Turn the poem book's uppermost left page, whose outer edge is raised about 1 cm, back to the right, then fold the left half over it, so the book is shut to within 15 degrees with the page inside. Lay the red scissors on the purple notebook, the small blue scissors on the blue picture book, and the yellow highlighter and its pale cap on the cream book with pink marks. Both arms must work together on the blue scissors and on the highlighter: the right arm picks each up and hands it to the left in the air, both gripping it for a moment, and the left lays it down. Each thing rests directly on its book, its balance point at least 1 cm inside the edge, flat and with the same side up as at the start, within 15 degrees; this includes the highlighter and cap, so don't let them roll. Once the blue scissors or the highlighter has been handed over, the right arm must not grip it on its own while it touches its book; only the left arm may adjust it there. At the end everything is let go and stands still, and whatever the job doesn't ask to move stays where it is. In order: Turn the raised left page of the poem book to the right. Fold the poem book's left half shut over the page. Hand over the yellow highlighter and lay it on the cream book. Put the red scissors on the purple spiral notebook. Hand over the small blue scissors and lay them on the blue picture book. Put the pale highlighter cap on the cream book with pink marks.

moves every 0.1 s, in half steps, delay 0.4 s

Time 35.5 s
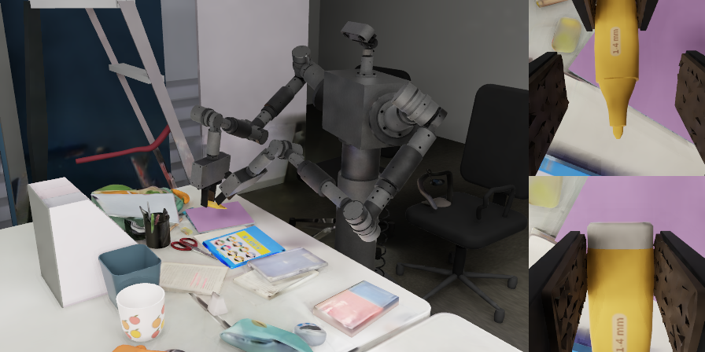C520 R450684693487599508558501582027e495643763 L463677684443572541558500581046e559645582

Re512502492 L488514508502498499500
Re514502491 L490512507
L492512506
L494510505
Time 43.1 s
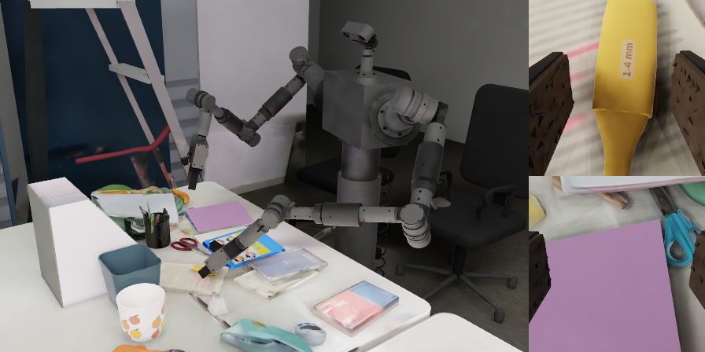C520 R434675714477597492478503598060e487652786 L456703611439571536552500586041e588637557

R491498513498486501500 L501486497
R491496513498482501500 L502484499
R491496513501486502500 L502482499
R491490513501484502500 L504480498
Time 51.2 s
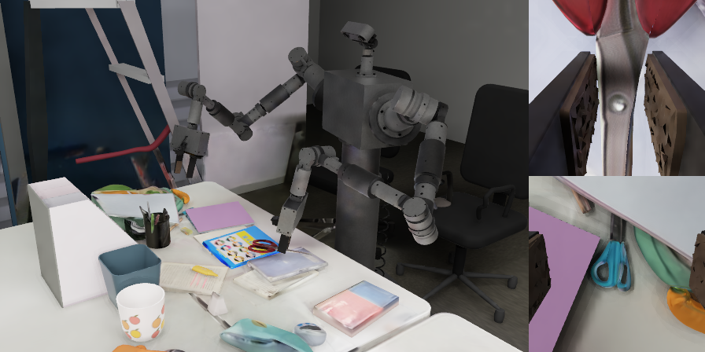C520 R426670727479595479428499569060e479651805 L514693624480598506529500596019e589631552

hold
hold
L500510500
L501522502
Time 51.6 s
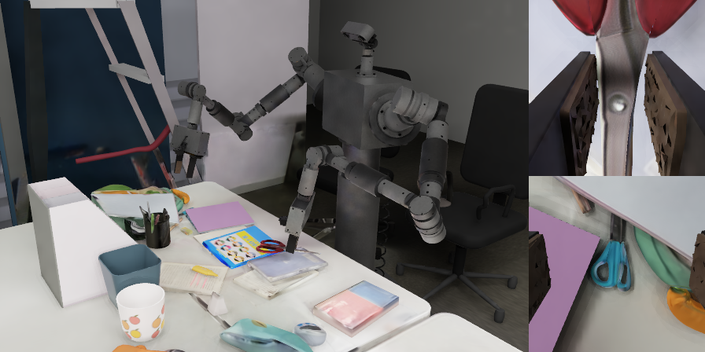C520 R426670727479595479428499569060e479651805 L519692623481598506528500596019e592629551

L501526502
L500526500
L500526500
L502526499
L502520499
L500512500
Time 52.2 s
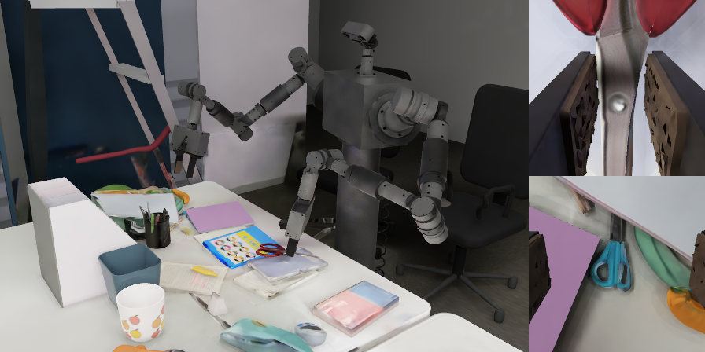C520 R426670727479595479428499569060e479651805 L518696623480598506527500596019e593630551

L500510500
L500508500
L500504500500500500516
L500502500500500500516
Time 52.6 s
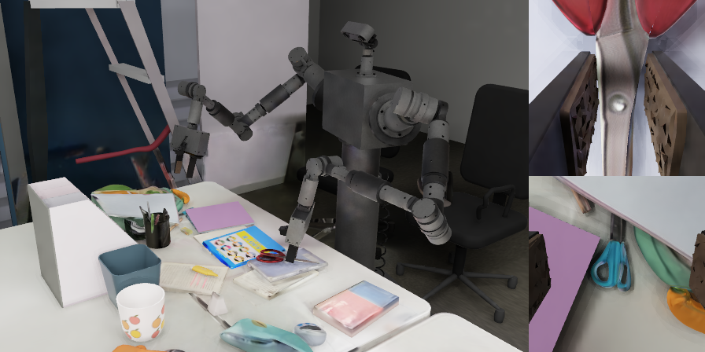C520 R426670727479595479428499569060e479651805 L519701623480598506527500596019e595631552

L500502500500500500509
hold
hold
hold
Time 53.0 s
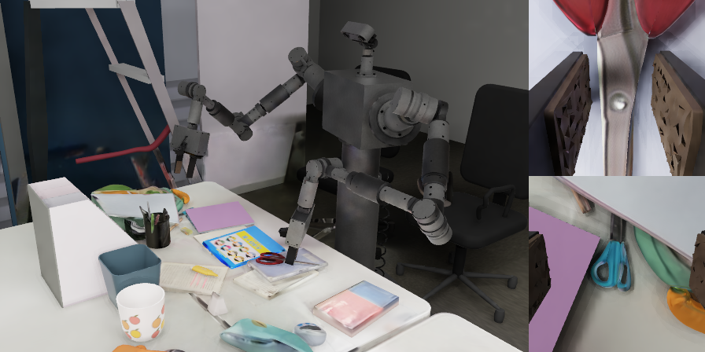C520 R426670727479595479428499569060e479651805 L519702623480598506527500596030e595632552

L502488499
L504476498
L504474498
L502474499
L504474500500500500540
L504472498500500500540
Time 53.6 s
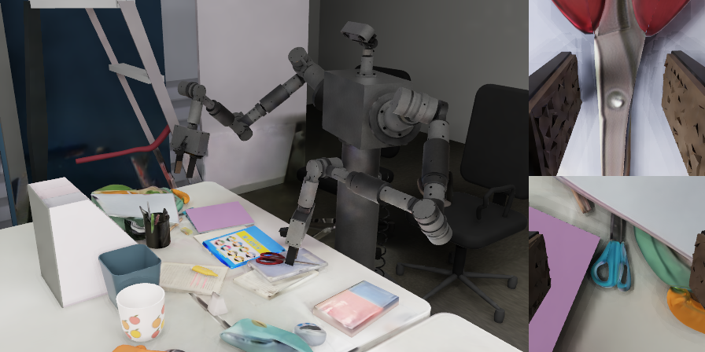C520 R426670727479595479428499569060e479651805 L519701623481598506527500596034e595632552

L505472497500500500525
L505474497
L504474498
L504474498
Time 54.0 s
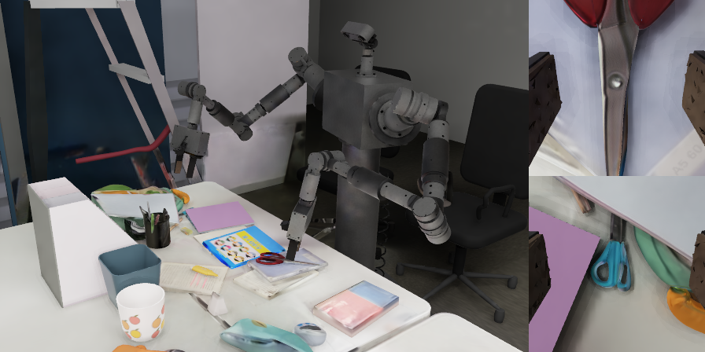C520 R426670727479595479428499569060e479651805 L520696623481598506528500596063e594630551

L502484499
L502496499
hold
hold
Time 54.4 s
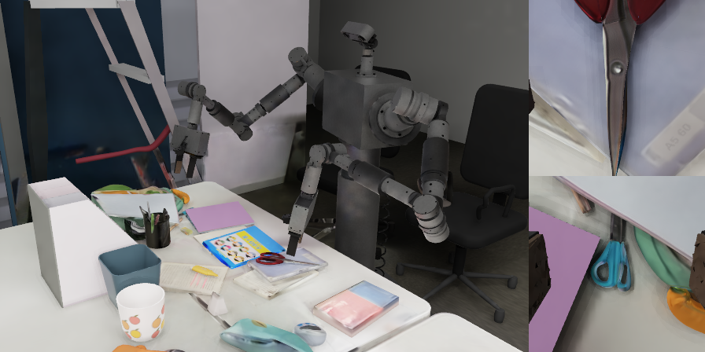C520 R426670727479595479428499569060e479651805 L521690623481598506528499596077e594628550

hold
L495500503e493504503
L486506511498494501500e478510510
L472512525499488503500e459518520
L460516537497484504500e441526531
L448516549496482506500e423530542
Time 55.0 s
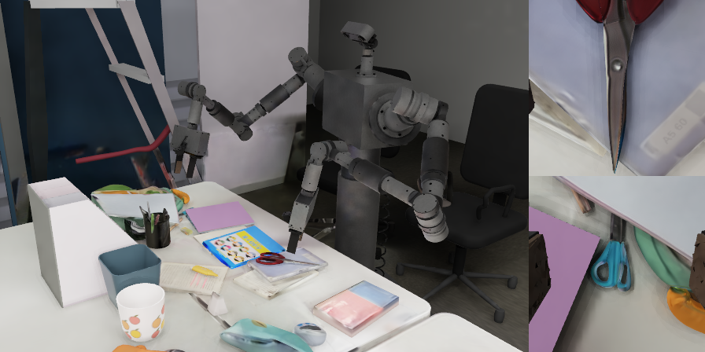C520 R426670727479595479428499569060e479651805 L521689623481598506528500596077e593628550

L437516564495480509500e411530554
L432514575494478512500e399526567
L427508589494478514500e391520577
L426500596492478520500e388512590
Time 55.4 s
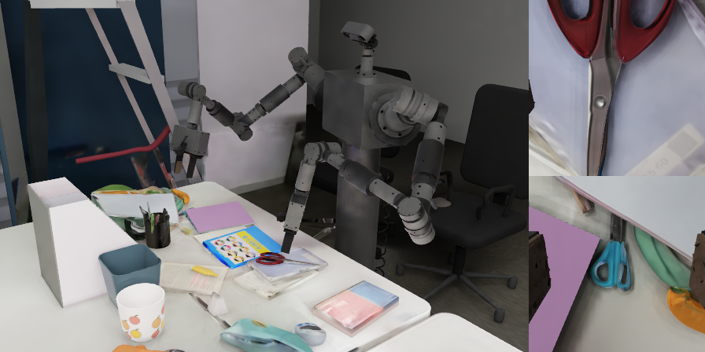C520 R426670727479595479428499569060e479651805 L515691628478598502517502599077e584632555

L427490602492478524500e390502598
L431480609492480530500e396492606
L434470612494484534500e405484611
L441464608495486536500e415478610
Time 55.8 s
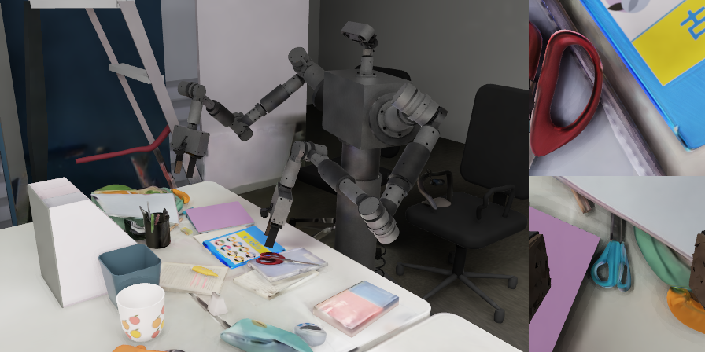C520 R426670727479595479428499569060e479651805 L500694644470595493498507600077e563637569

L450458604496488538500e428472608
L460454597498492537500e441470602
L469454586499494534500e454472589
L477460571501496530500e467476574
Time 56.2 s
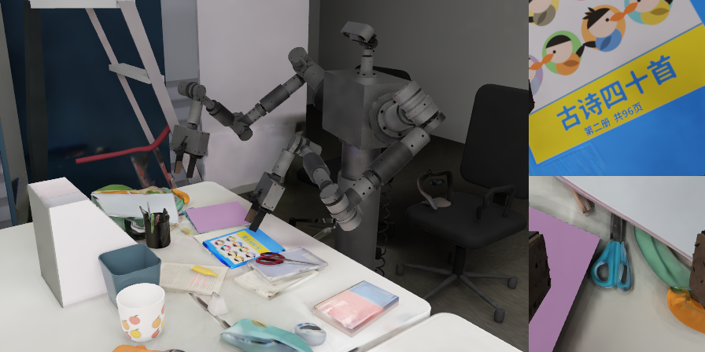C520 R426670727479595479428499569060e479651805 L486690666451586482481509598077e543635591

L486468553502498523500e478480555
L493482532502500513500e487488533
L497492512e495496513
hold
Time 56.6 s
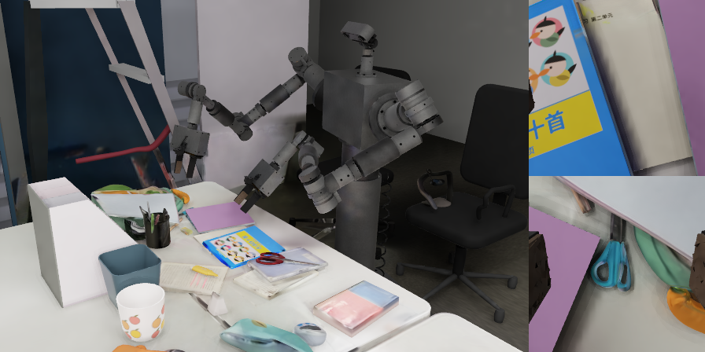C520 R426670727479595479428499569060e479651805 L478681684433570477472504596077e531630610

hold
hold
hold
R496528495500502500500e510508502
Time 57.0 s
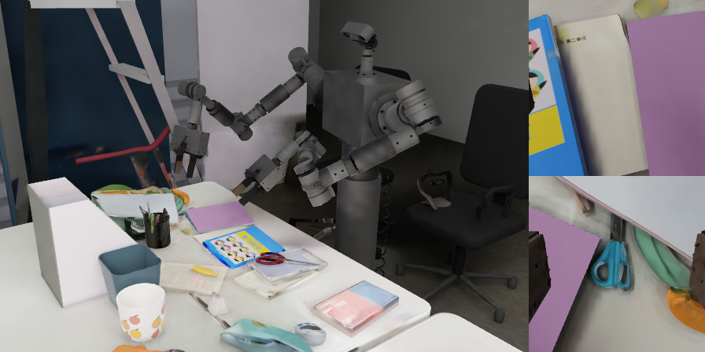C520 R426670727479595479428499569060e480651805 L477678690427565478471500596077e529628616

R489588486499508498500e529526506
R488632484499512498500e546538509
R495612489502508499500e541532507
R501552497e519514502
R500510500
R500500500
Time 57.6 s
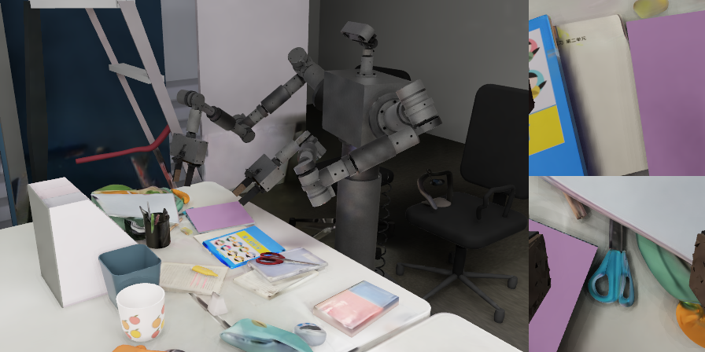C520 R424681725478595479431500572060e483654806 L477678690427565478471500596077e529628616

hold
hold
R501506502500502500495
R504510503500502500495
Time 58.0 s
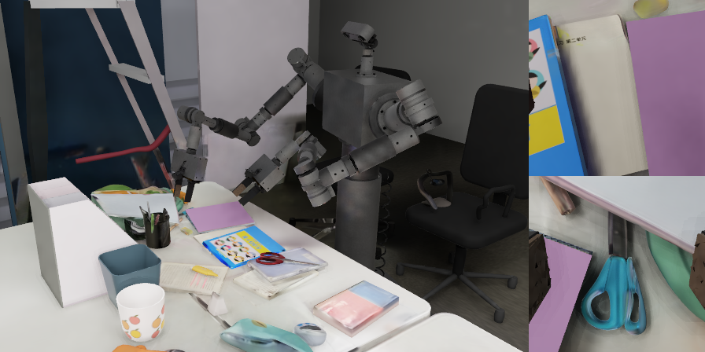C520 R424692724478596481432499574060e487658807 L477678690427565478471500596077e529628616

R504512503500502500490
R505512502500502500490
R505512502500504500490
R504512503500504500490
R501516502500502500490
R499520498500500500490
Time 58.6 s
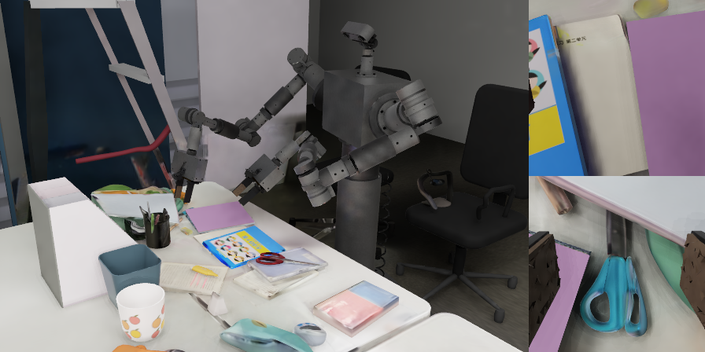C520 R424694725478596481434499575051e488658807 L477678690427565478471500596077e529628616

R497520495500500500490
R496520495500500500490
R496514497500500500490
R496514497500500500490
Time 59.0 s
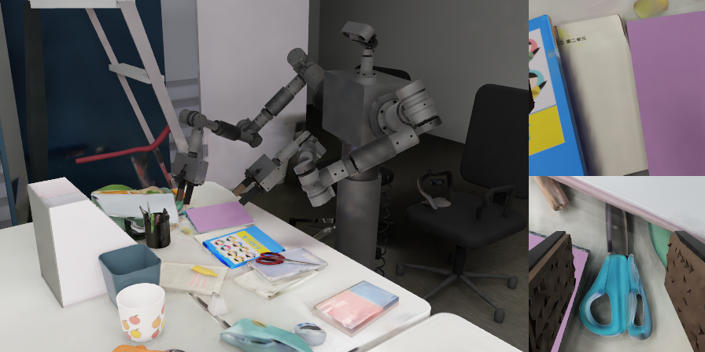C520 R424696725477595481435499576037e489659808 L477678690427565478471500596077e529628616

R496514497500500500490
R498514496500500500490
R499510498500500500492
R498508496500500500506
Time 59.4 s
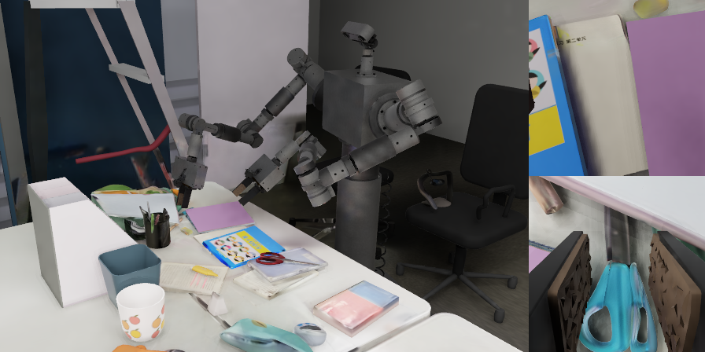C520 R423700724477595481435500576022e490660807 L477678690427565478471500596077e529628616

R496510495500498500509
R498508496
R498506496
R496506497
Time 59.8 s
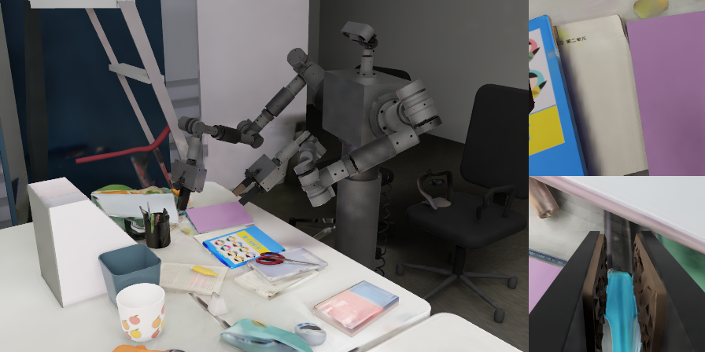C520 R423702723477595481436500577013e490660807 L477678690427565478471500596077e529628616

R498504496
R499504498
R498506496
R498508496
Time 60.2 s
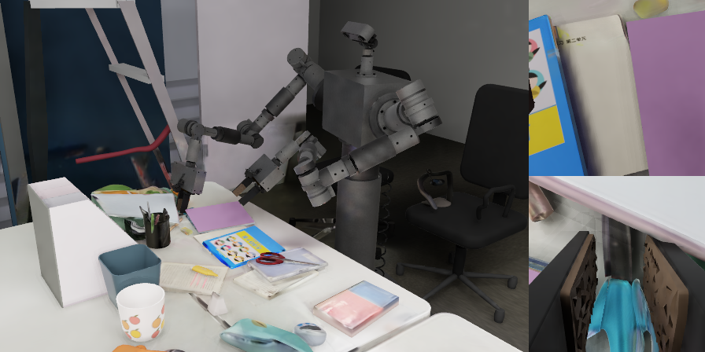C520 R422704723477595481435500576019e491660807 L477678690427565478471500596077e529628616

R499504498
R500504500
R500506500
R499508498
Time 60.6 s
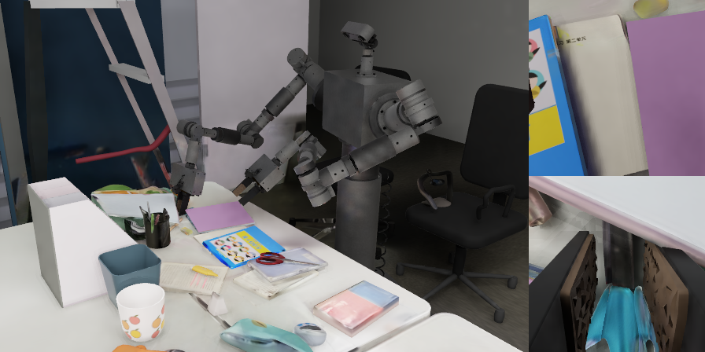C520 R422705722477596481435500576019e491660807 L477678690427565478471500596077e529628616

R499506498
R499506498
R500506500
R500508500
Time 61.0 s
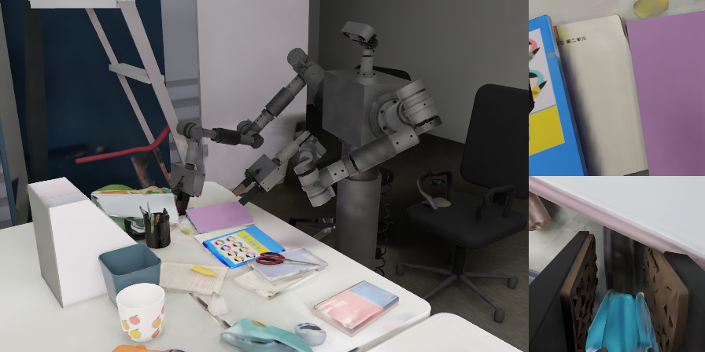C520 R421706722477595481435500576019e491660806 L477678690427565478471500596077e529628616

R500506500
hold
hold
hold
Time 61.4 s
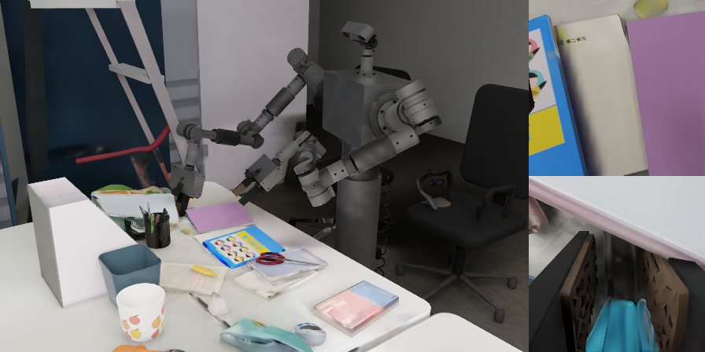C520 R421707722477595481435500576019e491660806 L477678690427565478471500596077e529628616

hold
R502502499500500500481
R500502500500500500481
R499502503500500500489
R500502500500500500489
R500502500500500500489
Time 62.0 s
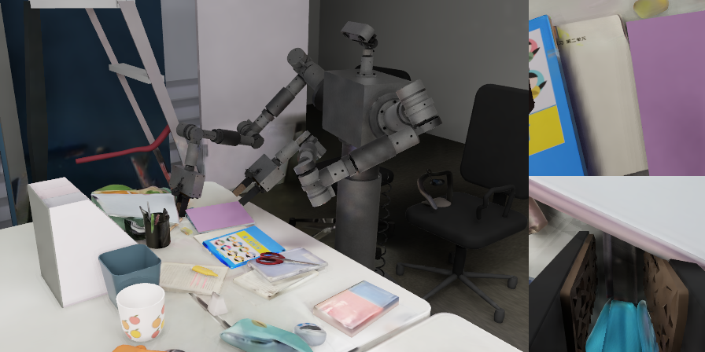C520 R421707722477595480435500576016e491660806 L477678690427565478471500596077e529628616

R505496506
R508490512
R511488514
R512486512
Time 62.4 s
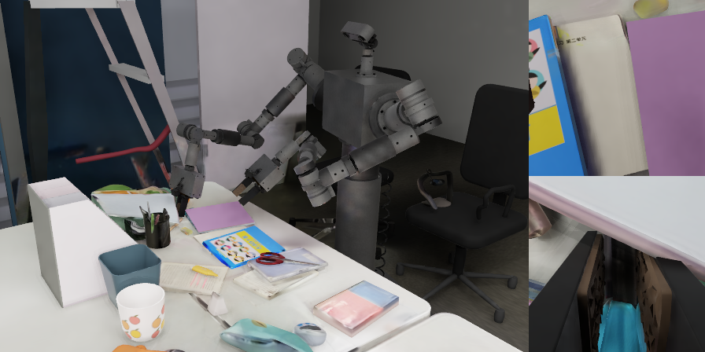C520 R421707721477595480435500576013e491660806 L477678690427565478471500596077e529628616

R515486513
R517486512
R518486514
R519486511
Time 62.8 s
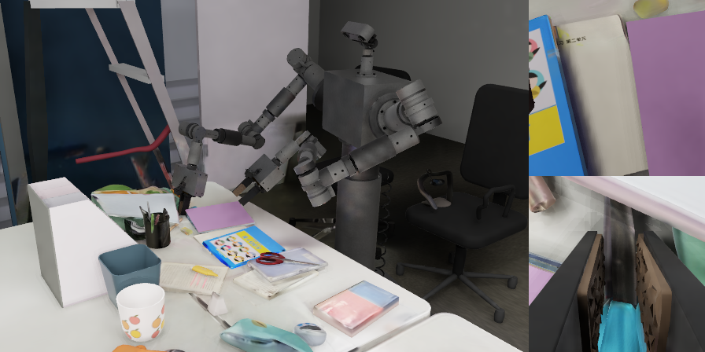C520 R423706723477595480434500575013e492661808 L477678690427565478471500596077e529628616

R515482508
R511480508
R506476504
R503474501
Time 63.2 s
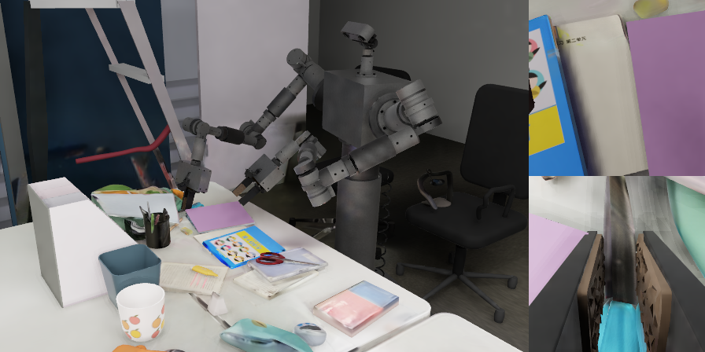C520 R427703726477595481434500575013e493662810 L477678690427565478471500596077e529628616

R503474501
R502474499
R503474501
R501472502
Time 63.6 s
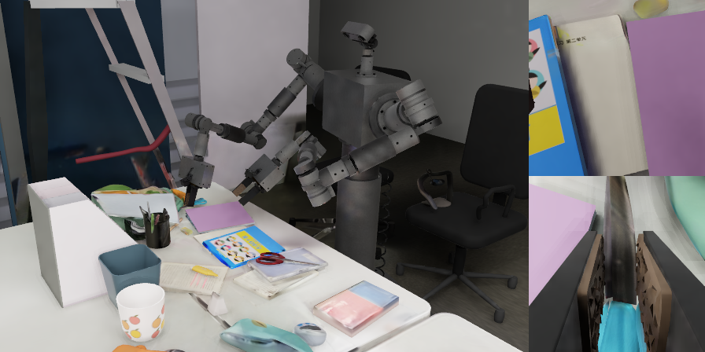C520 R429700727477595481435500576013e494662811 L477678690427565478471500596077e529628616

R500484500
R500496500
hold
hold
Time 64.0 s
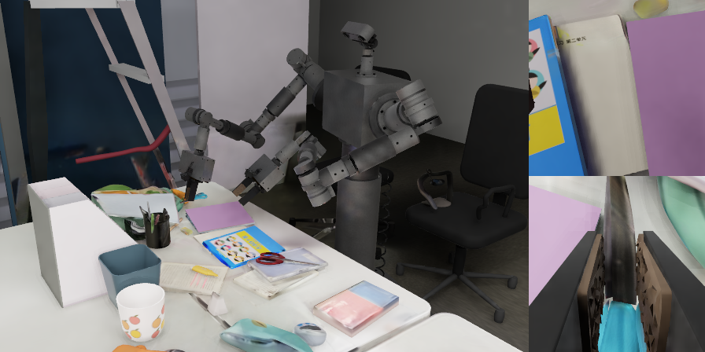C520 R430694728477596481435500576012e492661810 L477678690427565478471500596077e529628616

R502500495500504500490e499500494
R509500482501510497490e499498480
R516498464500516496490e498496463
R524498448500522496490e502494448
R532496438500528496490e503492437
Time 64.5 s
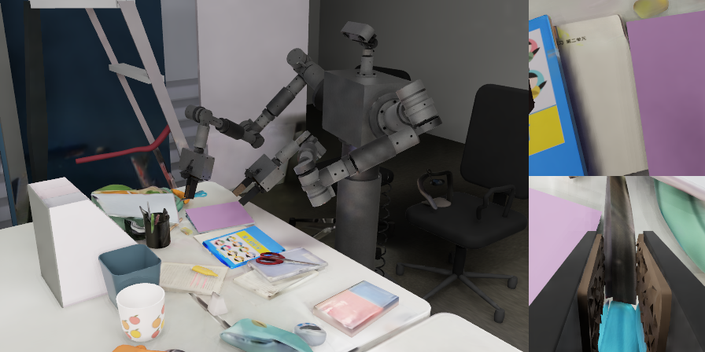C520 R430692727477595481435500576012e491661810 L477678690427565478471500596077e529628616

R540494427502534495490e504486427
R547490422502536495490e507482419
R551486422501536497490e512482419
R552484424503536501490e515480421
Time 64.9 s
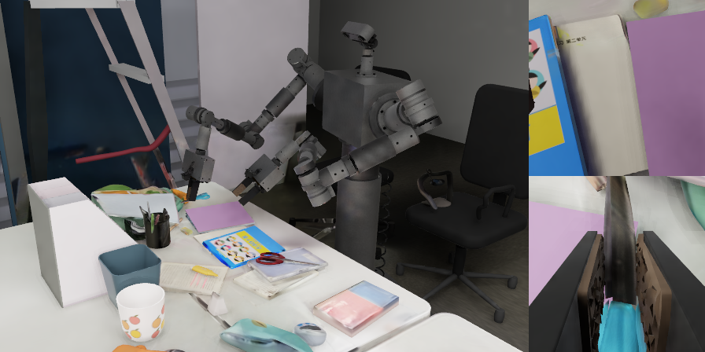C520 R433692720477596484448502585012e491659802 L477678690427565478471500596077e529628616

R555482429502534504490e517478425
R554480436503532505490e519478433
R550482447503530505490e520478439
R541482456501524506490e518482451
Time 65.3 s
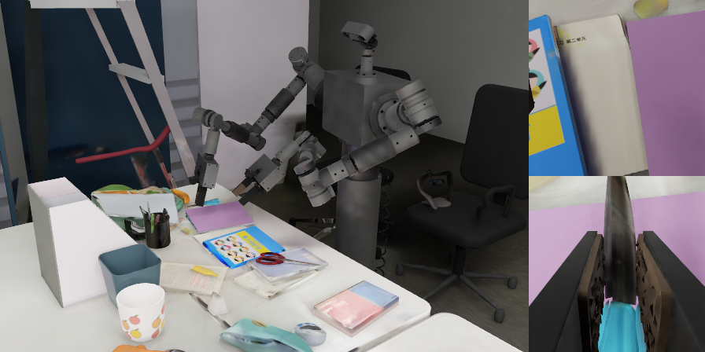C520 R443690705477597491474502597012e493656786 L477678690427565478471500596077e529628616

R530486470501516506490e515486466
R518492482500508504490e508492480
R507496492e503496492
hold
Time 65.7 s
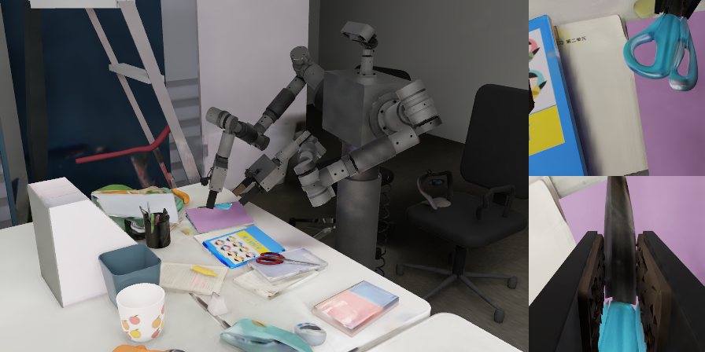C520 R452687693473596498496501600012e496652773 L477678690427565478471500596077e529628616

hold
hold
hold
L492508497499500503500
